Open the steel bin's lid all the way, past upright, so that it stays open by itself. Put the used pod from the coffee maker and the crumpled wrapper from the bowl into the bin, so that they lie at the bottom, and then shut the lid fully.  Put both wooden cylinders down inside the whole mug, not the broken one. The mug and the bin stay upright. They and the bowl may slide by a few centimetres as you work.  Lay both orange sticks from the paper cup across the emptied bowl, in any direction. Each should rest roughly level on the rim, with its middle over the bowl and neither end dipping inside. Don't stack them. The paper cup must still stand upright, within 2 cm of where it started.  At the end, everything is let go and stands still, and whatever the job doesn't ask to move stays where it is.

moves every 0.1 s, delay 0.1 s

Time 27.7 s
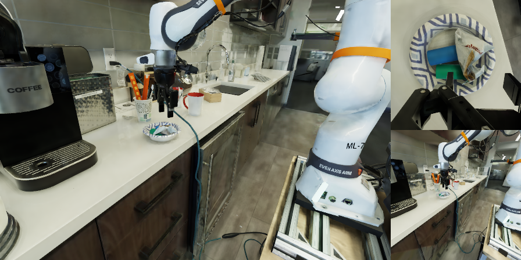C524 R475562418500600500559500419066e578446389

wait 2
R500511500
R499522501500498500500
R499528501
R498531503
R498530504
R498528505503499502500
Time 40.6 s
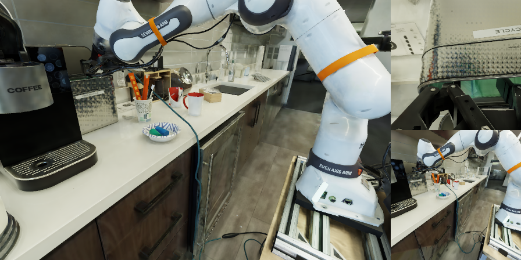C524 R397539451452579538437499422050e543476397

R501505498
R500504498
R499503498
R499502498
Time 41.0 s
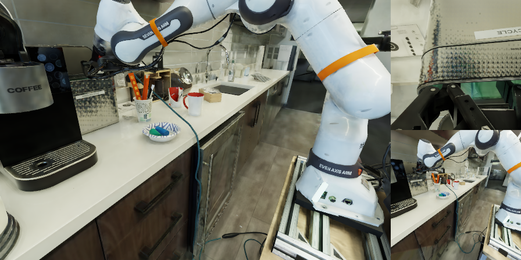C524 R398540451452579539437500423050e543476397

R499501499
hold
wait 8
R496487501500500499490
R494474502500499500490
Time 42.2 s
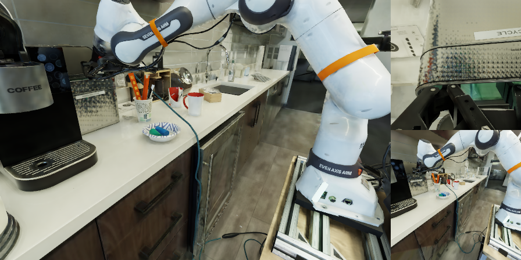C524 R398540451453579539436500423047e543475397

R502460496500493501493
R510448491501486504500
R533457485501486502500
R555469481500488501500
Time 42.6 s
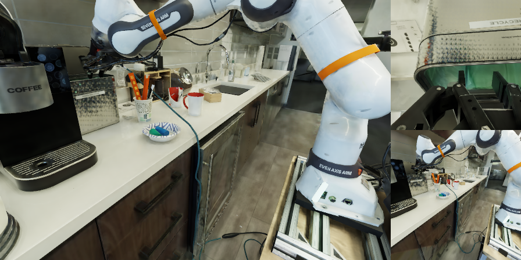C524 R399532449451579536441500419040e547471396

R575490474498494499500
R587505469497497498500
R594513465497500497500
R597515464496502497500
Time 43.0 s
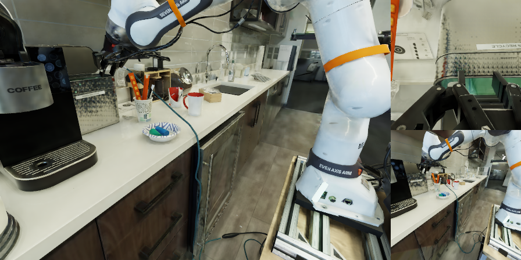C524 R418533442454583533443501418040e560458392

R596517464496503497500
R594518466496504498500
R587525470496504499500
R580531473496504500500
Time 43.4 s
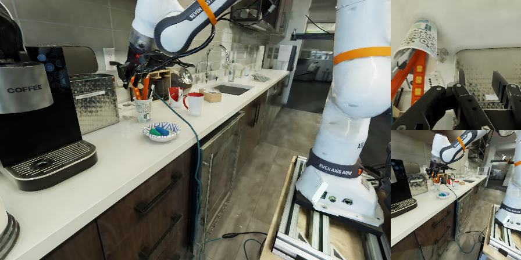C524 R444543433463588531439502421040e574448385

R571541478497503500500
R563547481497503500500
R552547486498503501500
R543544490499502502500
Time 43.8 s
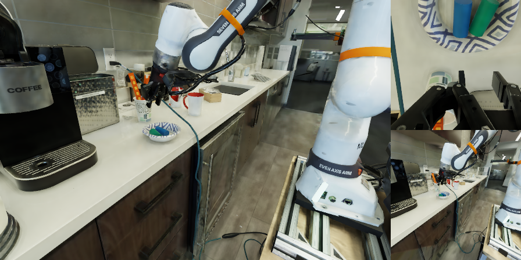C524 R465561426470591528435502424040e581444382

R530531493500501503500
R519521495500500504500
R505506498500499505500
R496497500500498506500
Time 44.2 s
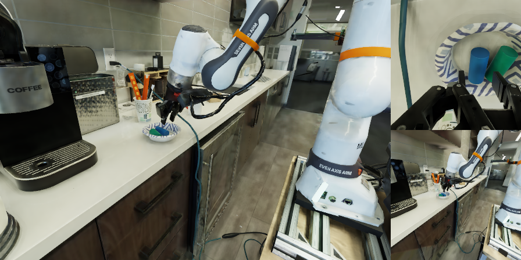C524 R477572424474592528432503427040e582444382

R490491501501497506500
R488489502501497506500
R488489502501497506500
R488489502501497506500
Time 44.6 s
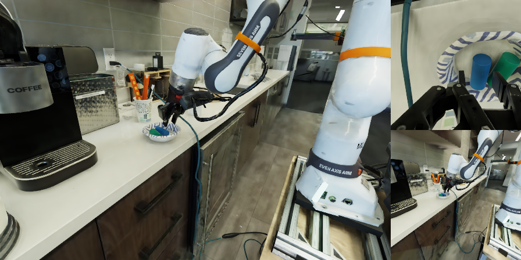C524 R476572424473592528432502426040e582444382

R490491502501498505500
R494493501501498503500
R496496500
R498497499
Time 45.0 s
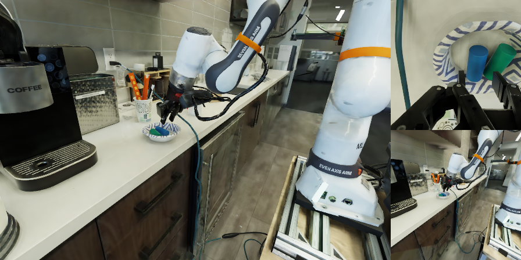C524 R474571425468591528434500425040e582444382

R499498499
hold
hold
hold
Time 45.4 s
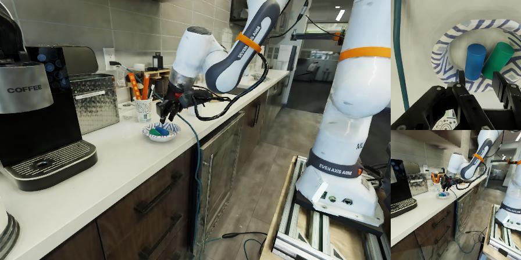C524 R474570424468591528434500425040e582444382

hold
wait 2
R498512501
R495524502500501499500
R493530502
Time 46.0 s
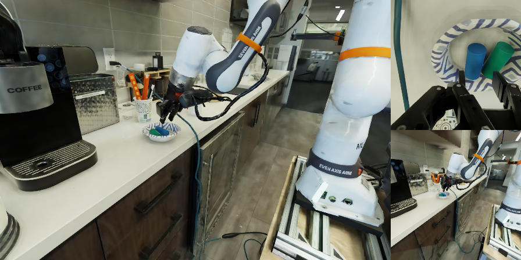C524 R474571424468590529434501424040e581444383

R491533503
R489532505
R488530505
R487528504
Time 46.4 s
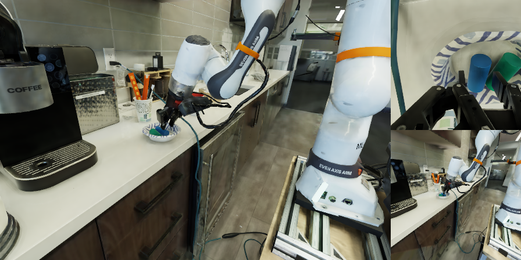C524 R474578425470591529434502425040e577447387

R487526502
R488520500
R491516499
R492511499
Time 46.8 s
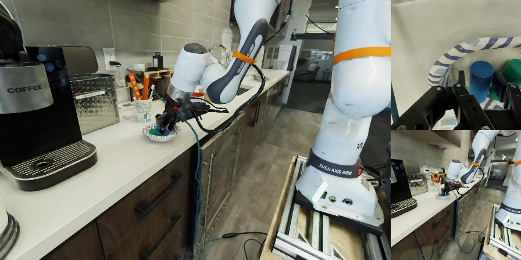C524 R473583426470591529433502425040e573449389

R493508499
R493506499
R494506498
R494506498
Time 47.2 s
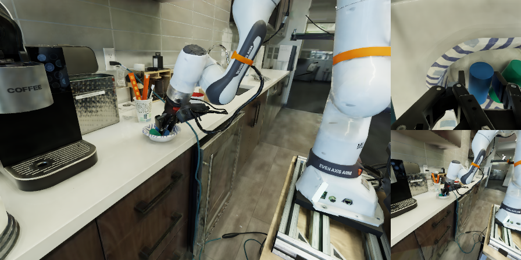C524 R472583426469591529433501425040e572449390

R496506499
R498504500
R499501500
hold
